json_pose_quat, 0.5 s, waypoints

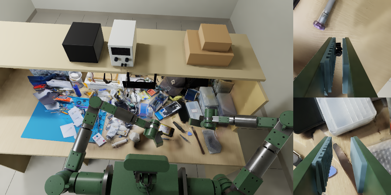R 437 -352 100, 46 -7 -88, -18 -98 -1, 21. L 321 -59 59, 4 -7 -100, -91 -41 -1, 8. Camera -108 11 1195, 56 0 -83, 4 -100 3
{"right": {"position": [0.437, -0.352, 0.100], "rotation": [0.017, 0.967, -0.086, 0.240], "gripper": 0.021}, "left": {"position": [0.321, -0.059, 0.059], "rotation": [0.017, 0.837, -0.545, 0.036], "gripper": 0.008}}

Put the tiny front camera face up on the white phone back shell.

{"right": {"gripper": 0.020}, "left": {"position": [0.515, -0.123, 0.076], "rotation": [0.053, 0.916, -0.368, 0.151], "gripper": 0.003}}
